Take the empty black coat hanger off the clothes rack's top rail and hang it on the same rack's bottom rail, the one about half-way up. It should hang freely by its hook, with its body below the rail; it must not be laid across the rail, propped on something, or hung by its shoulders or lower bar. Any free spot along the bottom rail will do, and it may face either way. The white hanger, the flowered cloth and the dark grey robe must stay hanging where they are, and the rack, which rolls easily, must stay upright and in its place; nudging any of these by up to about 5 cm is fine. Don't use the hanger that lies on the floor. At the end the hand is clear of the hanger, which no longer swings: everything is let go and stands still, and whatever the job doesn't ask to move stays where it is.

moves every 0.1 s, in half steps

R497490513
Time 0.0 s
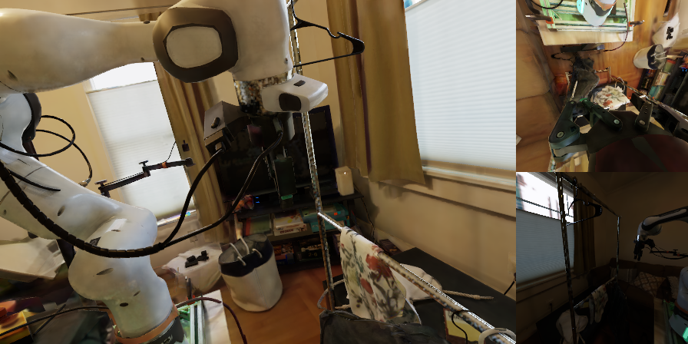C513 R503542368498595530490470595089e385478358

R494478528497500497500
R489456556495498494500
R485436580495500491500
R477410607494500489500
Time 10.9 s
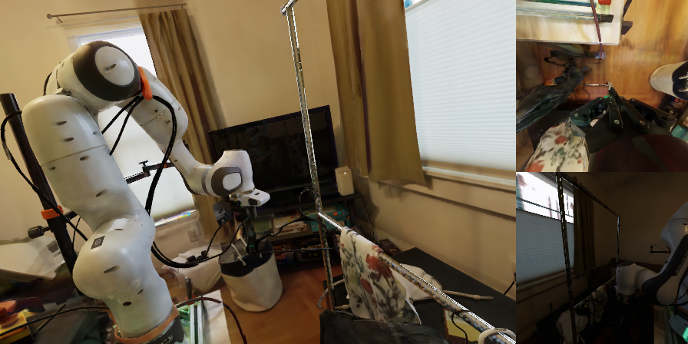C513 R472615454495600498476501597006e420471386

R539644541508498478495
R534638547509500480495e695568567
R524614542509500485495e647564565
R528620544509500482495e618576592
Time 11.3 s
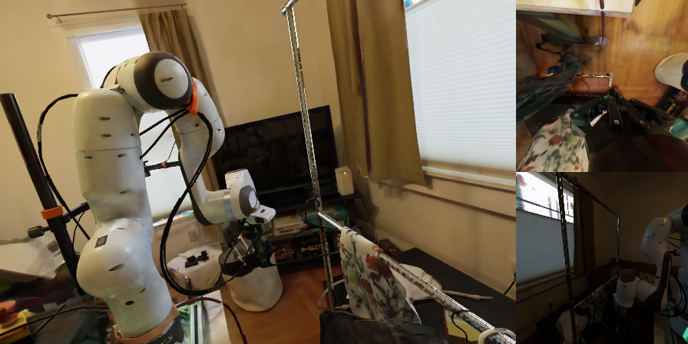C513 R481633456509600502476500597006e446477392

R516596539504500486495
R534588542501500486495
R554580546500498482495
R575562550502498483495
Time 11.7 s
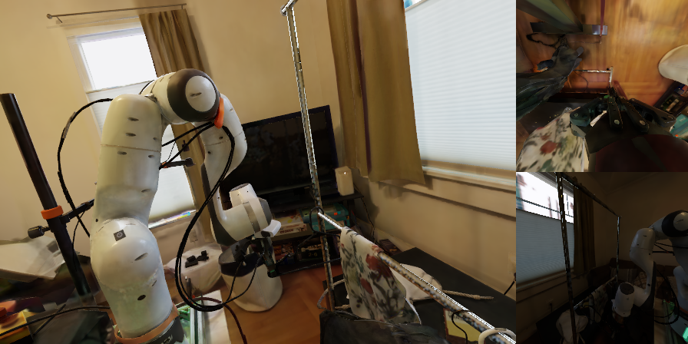C513 R487645458515599504477500597006e457486402

R585550549501498486495
R585538547501498489495
R584530545501496492495
R564540540499494493495
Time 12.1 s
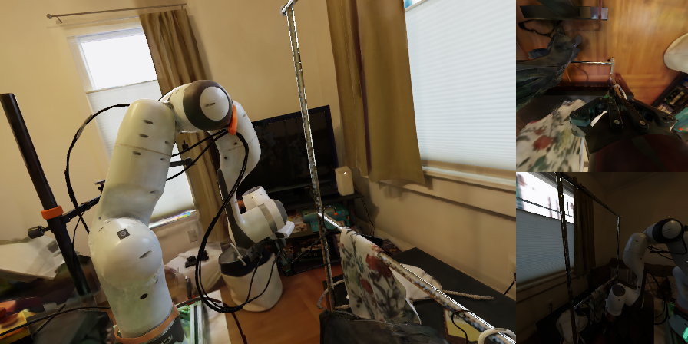C513 R501649463520598505479499598006e462492407

R546554534499492496495
R523568525497492497495
R507576521497492497495
R495576519497494497495
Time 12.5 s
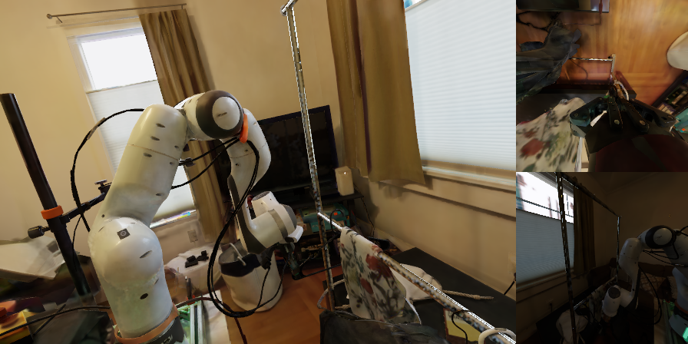C513 R507656463521598505478499598006e467498410

R489570522497494497495
R489552525499496496495
R491534523499496496495
R492520522
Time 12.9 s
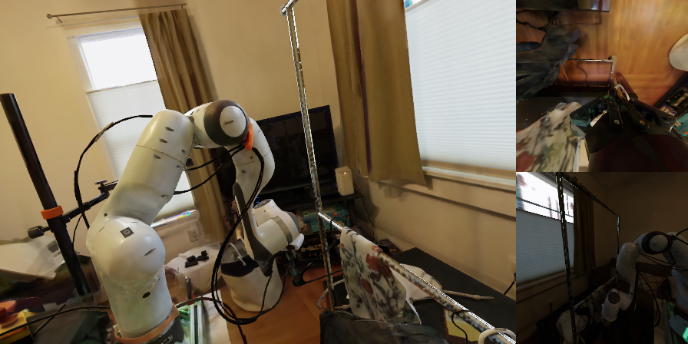C513 R507662464521598505478499598006e469503415

R492512519
R493510516499496496495
R491510515499496496495
R490510513
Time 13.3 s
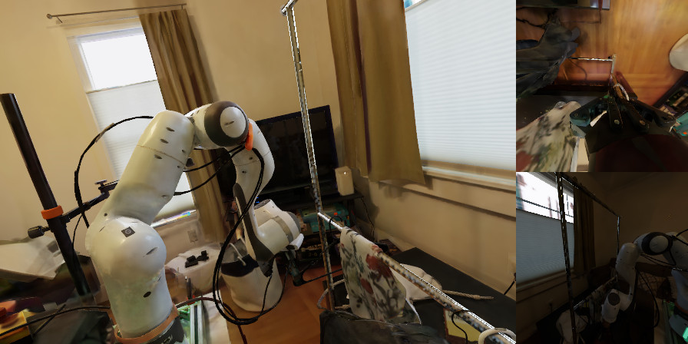C513 R507663465522597505477500597006e468504416

R490508510
R494504505
hold
R503498495
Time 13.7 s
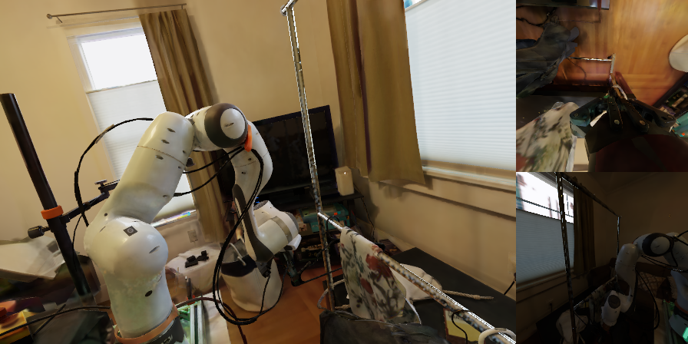C513 R505664467523597505476500597006e467505418

R503498495
R502498496
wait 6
R499500498
R499504498
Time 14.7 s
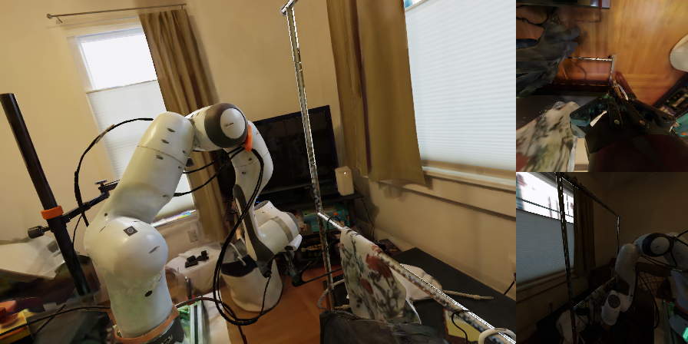C513 R506664466523597505476500597006e467505418

R497504500498500501530
R497504500498500501530
R497504500498500501528
R497504500498500501517
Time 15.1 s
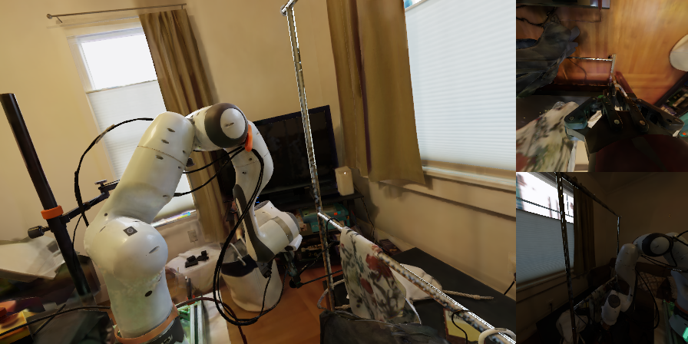C513 R506664466523597505476500597033e467505418

R497504500498500501508
R497504500
R497504500
R499504498
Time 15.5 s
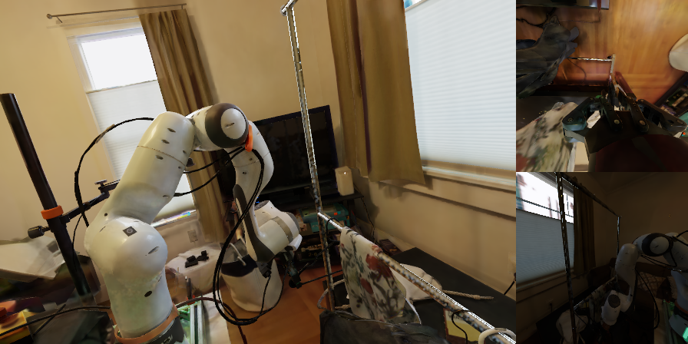C513 R506664467522597506477500597036e468505417

R500504497
R500504497
R502502496
hold
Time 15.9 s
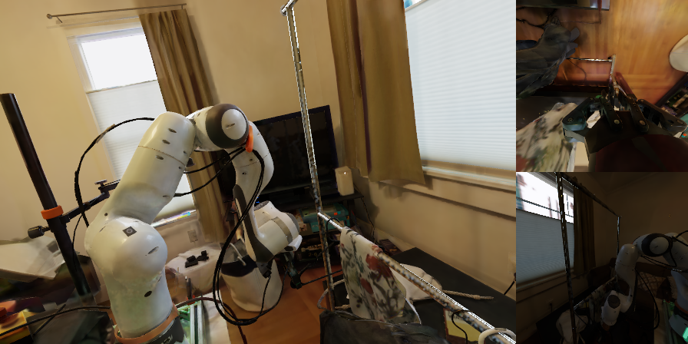C513 R505664466522597505476500597036e468505417

R492486496500498500540
R483472496500498500540
R464444491500500500540
R450416487502500499539
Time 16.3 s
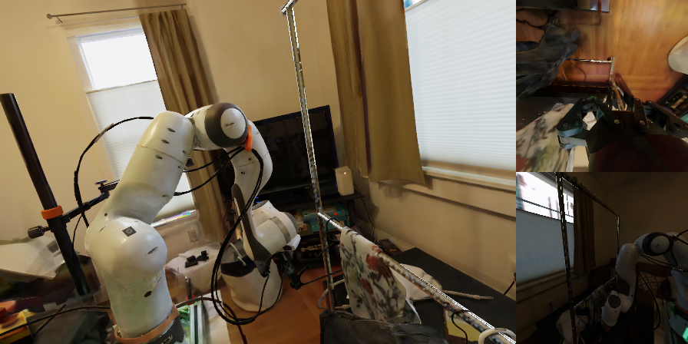C513 R503663467521598505476500597064e467503416

R435386478500500497530
R426366470500500497520
R425364466499502496510
R427370462
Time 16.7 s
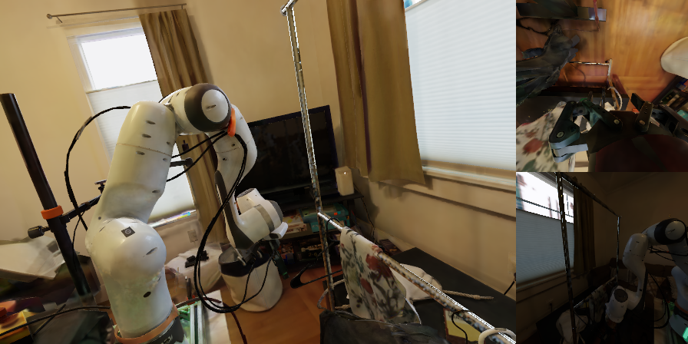C513 R493648466521598506476499597089e459491409

R443392462
R455414467
R476442473
R489462480
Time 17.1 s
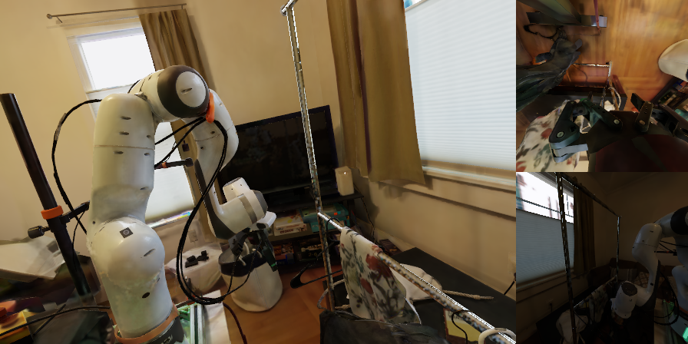C513 R486638463522598505476500597089e450482402

R497476487
R502484493
R503484497
R503484500
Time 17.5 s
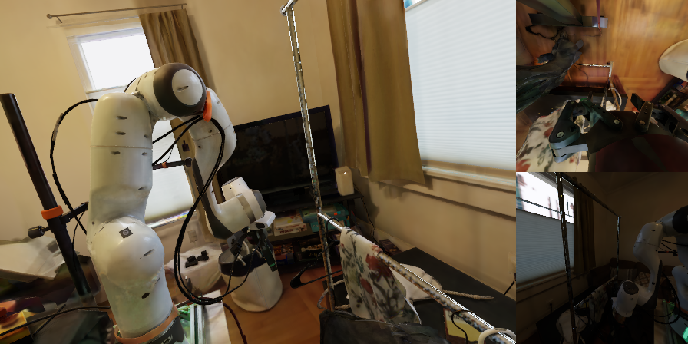C513 R486637461522598505476501597089e449481400

R501484502
R500488500
R499492498
hold
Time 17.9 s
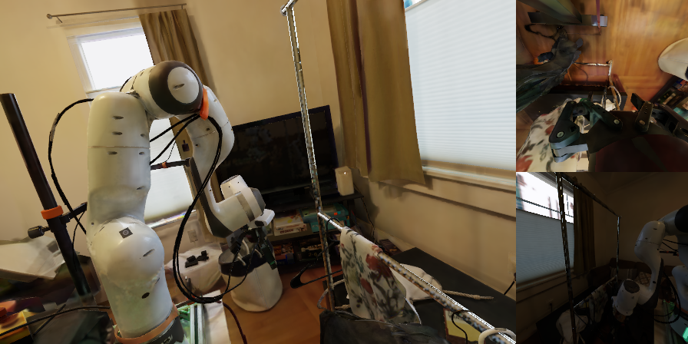C513 R486635462523597505476500597089e448480399

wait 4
R501504502
R501504502
R500504503
R500504503
R500504503
R500504503
R500504503
R500504503
hold
hold
R503502503
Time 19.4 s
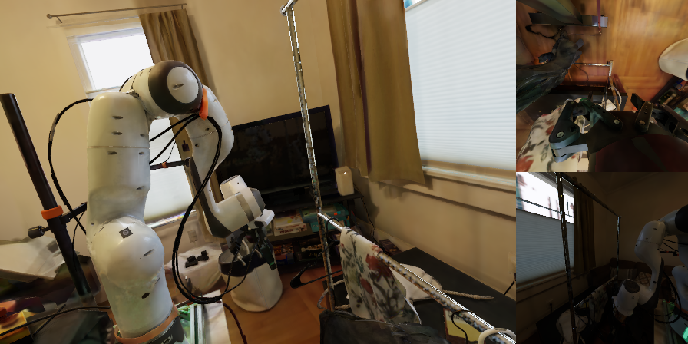C513 R486635461522597505476501597089e448480399

R503500503
R503500503
hold
hold
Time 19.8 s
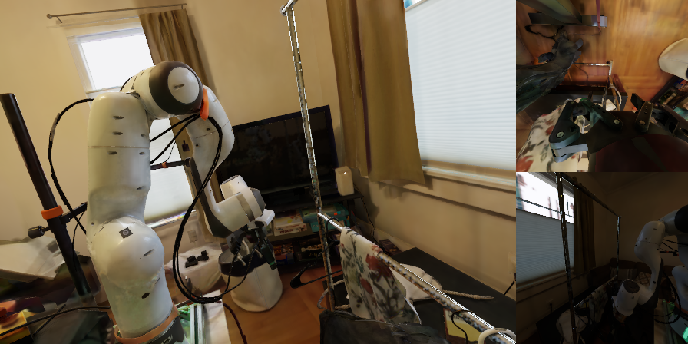C513 R486636461522597505476500597089e448480399

done
